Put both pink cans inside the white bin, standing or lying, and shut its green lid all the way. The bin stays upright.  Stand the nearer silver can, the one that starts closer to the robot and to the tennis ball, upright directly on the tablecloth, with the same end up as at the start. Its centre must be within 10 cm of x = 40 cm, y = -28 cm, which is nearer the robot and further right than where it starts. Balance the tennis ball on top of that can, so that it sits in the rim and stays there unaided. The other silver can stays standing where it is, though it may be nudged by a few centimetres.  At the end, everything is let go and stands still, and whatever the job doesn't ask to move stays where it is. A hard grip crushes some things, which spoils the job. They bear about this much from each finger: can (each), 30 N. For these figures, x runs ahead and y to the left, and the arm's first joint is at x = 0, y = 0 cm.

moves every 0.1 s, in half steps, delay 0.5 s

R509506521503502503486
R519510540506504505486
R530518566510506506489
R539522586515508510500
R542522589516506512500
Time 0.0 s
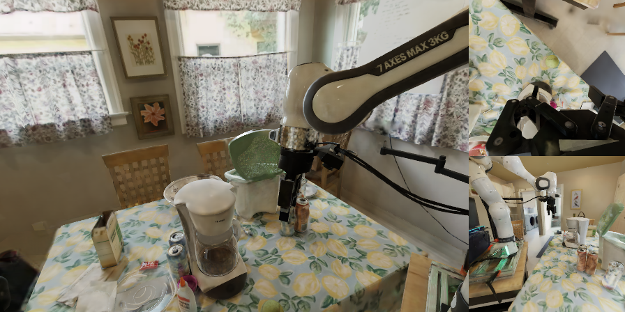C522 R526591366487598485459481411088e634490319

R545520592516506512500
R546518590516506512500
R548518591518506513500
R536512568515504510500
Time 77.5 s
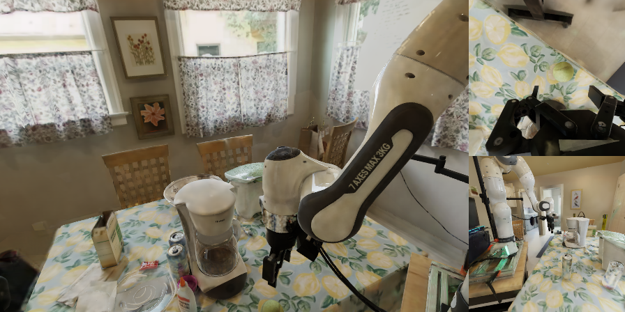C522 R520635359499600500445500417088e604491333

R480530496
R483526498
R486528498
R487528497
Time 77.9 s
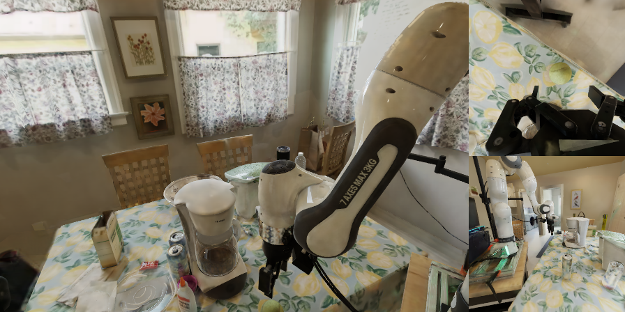C522 R518641357499600500445500417088e598493334

R487530497
R487524497
R486520498
R487514500
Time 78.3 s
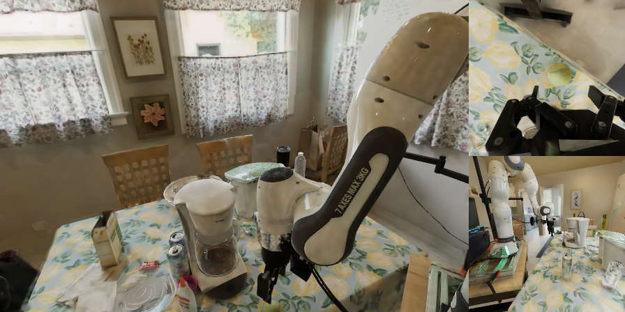C522 R517644357499600500445500417088e594495335

R487510500
R489508498
R489508498
R491508498
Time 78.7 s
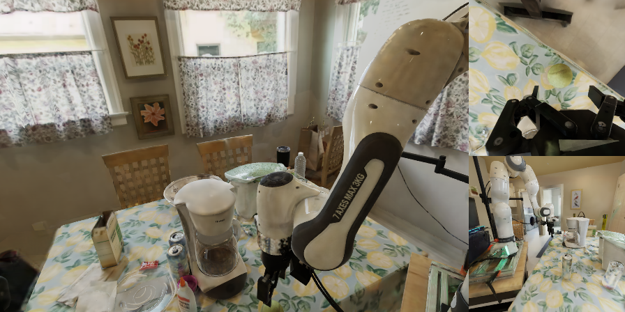C522 R517647357499600500445500417088e592496335

R494508500
R499506502
hold
hold
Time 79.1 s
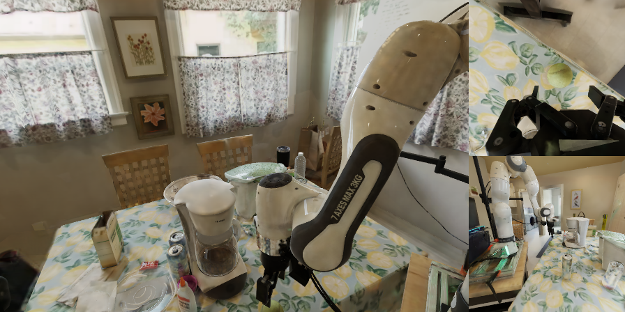C522 R517648357499600500444500417088e591496336

R504496501
R504496501
R504496501
R504496501
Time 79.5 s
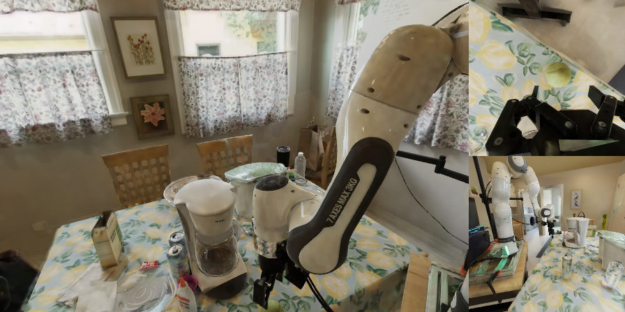C522 R515649356500600500443500418088e589497336

R503496500
R504496498
R504496498
R503494500
R503494500
R502494501
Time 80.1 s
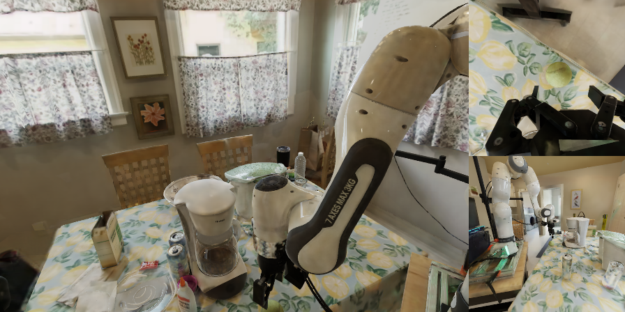C522 R515649356500600500443500418088e588497336

R500496500
hold
hold
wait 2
R500522500
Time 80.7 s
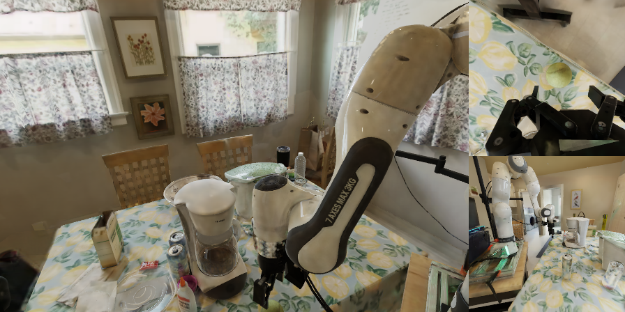C522 R516649356500600500443500418088e589497336

R496542502
R493572502
R487598502
R483612504
R480618504
R485604503
R489590501
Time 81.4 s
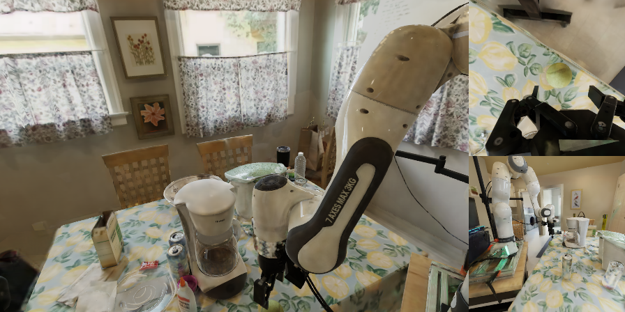C522 R516650356501600500443501418088e588498336

R489562501
R486540501
R485522503
R483514501
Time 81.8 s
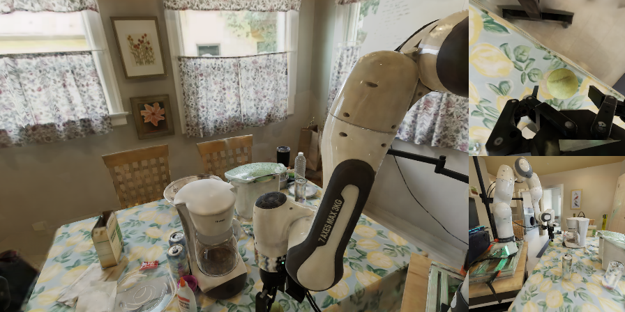C522 R517662356502600500442501418088e579503338

R486514501
R487514500
R490514499500498503470
R493514499500498503470
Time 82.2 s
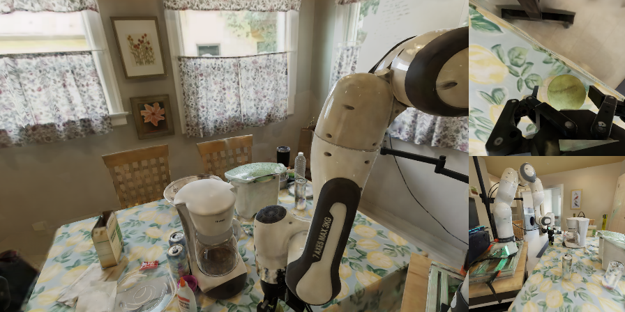C522 R518669356503600500442501418088e572508340

R496510499499498502473
R497506500500500500483
R498500499500500500492
R498500499500500500492
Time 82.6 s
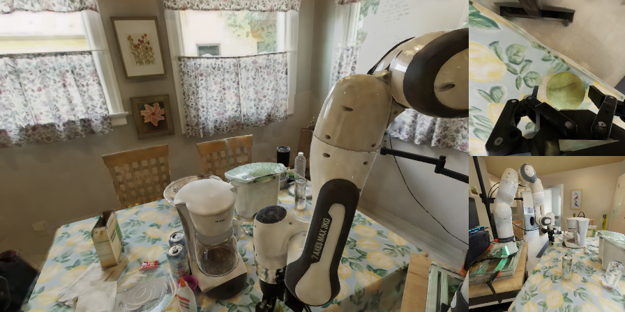C522 R516670356501600500442501418087e572508340

R498500499500500500492
hold
hold
hold
